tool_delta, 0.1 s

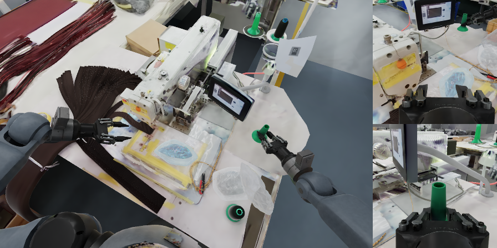R 334 732 383, -28 38 88, 95 0 30, 29. L -231 649 339, 77 58 26, 32 0 -95, 55. Camera 862, 0 87 50, 100 0 0

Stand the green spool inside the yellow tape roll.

R499481471507500497471 L519518518494500504499
